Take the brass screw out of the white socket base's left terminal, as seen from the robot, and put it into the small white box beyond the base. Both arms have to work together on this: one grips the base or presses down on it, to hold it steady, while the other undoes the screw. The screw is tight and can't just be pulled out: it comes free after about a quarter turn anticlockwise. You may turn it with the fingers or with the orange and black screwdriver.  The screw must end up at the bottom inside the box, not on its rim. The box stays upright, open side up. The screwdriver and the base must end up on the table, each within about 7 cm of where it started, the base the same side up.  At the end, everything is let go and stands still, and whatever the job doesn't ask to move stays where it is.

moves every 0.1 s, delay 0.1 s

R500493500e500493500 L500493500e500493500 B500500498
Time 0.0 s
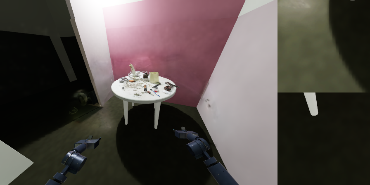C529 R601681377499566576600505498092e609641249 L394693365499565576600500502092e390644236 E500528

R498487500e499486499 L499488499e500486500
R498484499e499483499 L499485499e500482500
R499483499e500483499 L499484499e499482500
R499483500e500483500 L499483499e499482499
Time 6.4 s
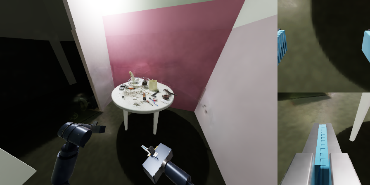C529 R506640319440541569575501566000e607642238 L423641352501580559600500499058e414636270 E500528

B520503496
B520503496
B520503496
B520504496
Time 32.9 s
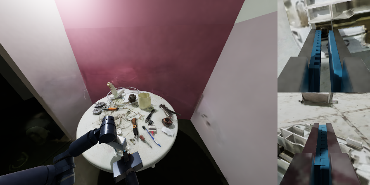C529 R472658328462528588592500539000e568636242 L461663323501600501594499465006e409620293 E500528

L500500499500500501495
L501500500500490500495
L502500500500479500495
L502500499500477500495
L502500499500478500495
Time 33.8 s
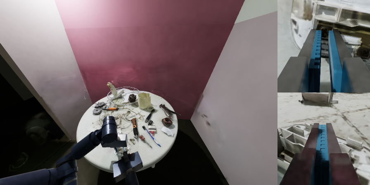C529 R472658328462528588592500539000e568636242 L461663323500600501600500501015e412621291 E500528

L499499500500511500500
L498500501500519500500
L498500501500522500500
L498500501500523500500
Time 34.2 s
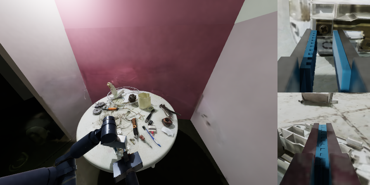C529 R472658328462528588592500539000e568636242 L461663323501600500597499476013e410620292 E500528

L498500500500513500500
hold
hold
hold
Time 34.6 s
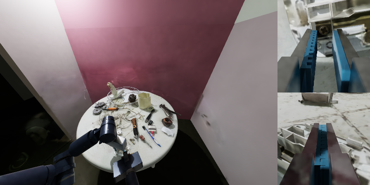C529 R472658328462528588592500539000e568636242 L461663323501600500594499466012e408619294 E500528

L500500501500502500500
L500500502500503500500
L500500501500502500488
L501500500500501500488
L500500500500501500495
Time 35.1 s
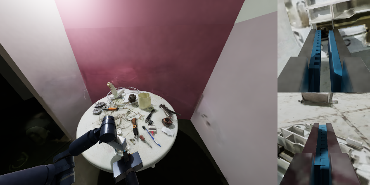C529 R472658328462528588592500539000e568636242 L461663323501600500593499463006e408619294 E500528

L500500500500501500495
L501500501500501500495
hold
hold
hold
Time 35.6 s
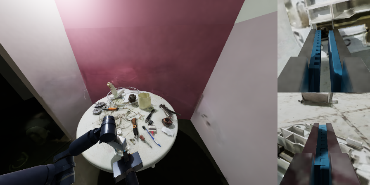C529 R472658328462528588592500539000e568636242 L461663323501600500593499463006e408619294 E500528

hold
L501499500500493500495
L501498500500486500495
L501498500501483500495
L501498500501481500495
L501498499500482500495
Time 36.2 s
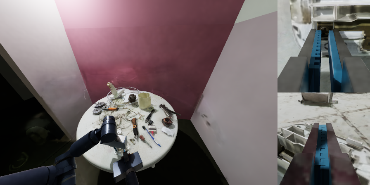C529 R472658328462528588592500539000e568636242 L461662323500600501600500491006e411620292 E500528

L502498499500483500495
L502498499500485500495
L501498500500486500495
L500499500500492500495
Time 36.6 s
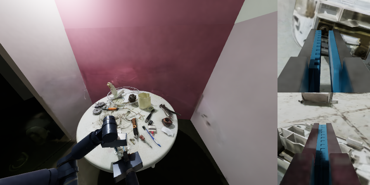C529 R472658328462528588592500539000e568636242 L462662323500600501599500512006e413621291 E500528

L500499500
L499498500500505500495e492495506
L499498500500510500495e489494508
L499498501500509500495
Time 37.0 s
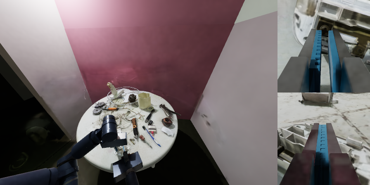C529 R472658328462528588592501539000e568636242 L461661323500600501600500507006e413621291 E500528

L500498500500505500496
hold
hold
hold
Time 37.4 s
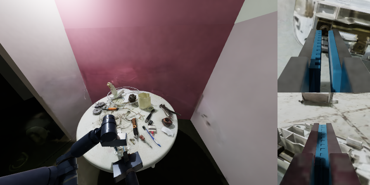C529 R472658328462528588592501539000e568636242 L462660323500600501600500503006e412620293 E500528

hold
R500500500 L499495500500501500506
R500499500 L500490500
R502490496 L500487500
R503480492 L500485500
R509483477 L499491508500499500500
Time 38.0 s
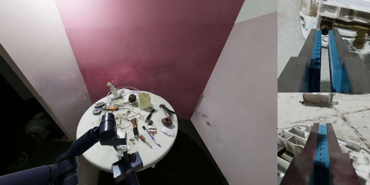C529 R472655326462529588592500539000e570636239 L461656323500600501600500502006e412617295 E500528

R514488464 L497497515e491487512
R511494471e513506486 L495497523500497500500e489483515
R507497481e509503494 L493496531500495500500
R504498491 L494497532500496500500
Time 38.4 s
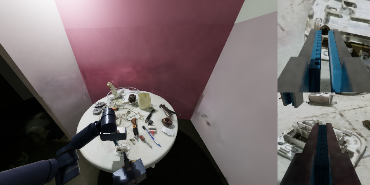C529 R477651314462529588592501539000e573638233 L460654332500600501600500506006e411612299 E500528

R501500498 L494499532500496500500
L494501532500496500500
L494501532500496500500
L494501532500496500500
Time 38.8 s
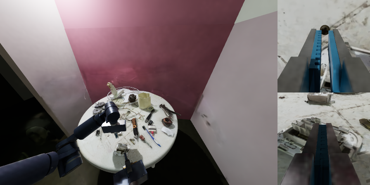C529 R477651314463529588592501539000e574639233 L456654347500600500599500512006e410604304 E500528

L493501532500496500500
L494500529500496500500
L496500526501497500500
L498500518
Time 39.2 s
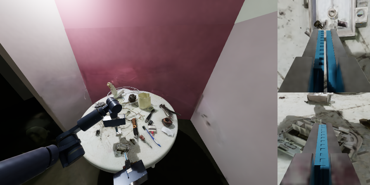C529 R477651314463529588592501539000e574639233 L454655359499600500598501518003e411597307 E500528

L500500500
L500500500
L499501504
hold
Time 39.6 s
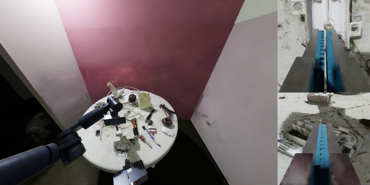C529 R477651314463529588592501539000e574639233 L454655361500600501598500518002e412595308 E500528

hold
hold
L500493498502500500515
L501487497505499501515
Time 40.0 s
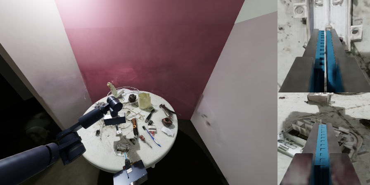C529 R477651314463529588592501539000e574639233 L455653361500600504598499518016e412595308 E500528

L502482496507499502528
L501479496508500502525
L500485497506500501517
L500491498504499501509
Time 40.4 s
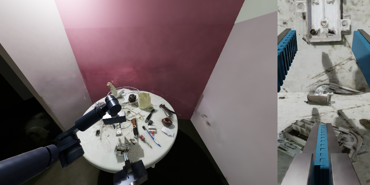C529 R477651314463529588592501539000e574639233 L455645359498599513598499519050e411597307 E500528

L500495499
hold
hold
hold
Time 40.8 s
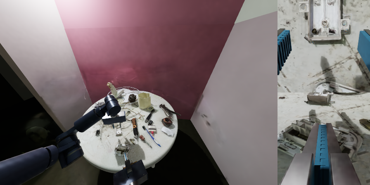C529 R477651314463529588592501539000e574639233 L455645359498599514598500519051e410598307 E500528

hold
hold
hold
hold
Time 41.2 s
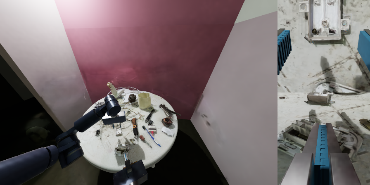C529 R477651314463529588592501539000e574639233 L455645359498599514598500519051e410598307 E500528

hold
hold
hold
hold
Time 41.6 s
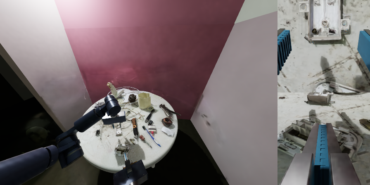C529 R477651314463529588592501539000e574639233 L455645359498599514598500519051e410598307 E500528

hold
hold
hold
hold
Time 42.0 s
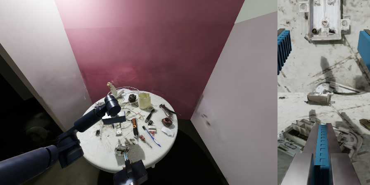C529 R477651314463529588592501539000e574639233 L455645359498599514598500519051e410598307 E500528

done
